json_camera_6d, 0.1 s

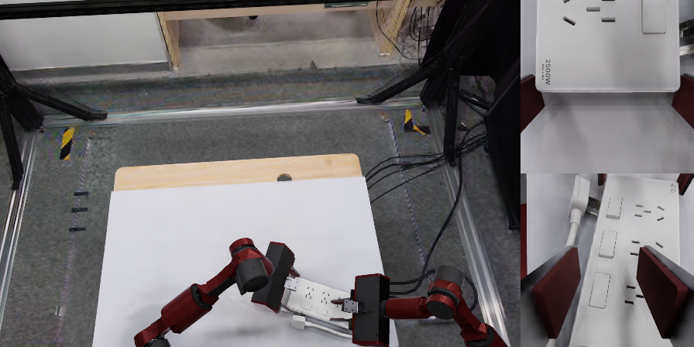R 197 355 1100, -63 27 73, 15 -88 45, 39. L 80 320 1161, 42 53 74, -31 85 -43, 91. Camera 1203, -1 -46 -89
{"right": {"position": [0.197, 0.355, 1.100], "rotation": [-0.763, -0.392, -0.514, 0.148, -0.880, 0.451], "gripper": 0.039}, "left": {"position": [0.080, 0.320, 1.161], "rotation": [0.856, 0.048, -0.515, -0.308, 0.848, -0.432], "gripper": 0.091}}

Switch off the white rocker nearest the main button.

{"right": {"position": [0.197, 0.358, 1.103], "rotation": [-0.763, -0.392, -0.513, 0.148, -0.880, 0.452], "gripper": 0.025}, "left": {"position": [0.088, 0.322, 1.160], "rotation": [0.853, 0.051, -0.519, -0.311, 0.848, -0.429], "gripper": 0.091}}
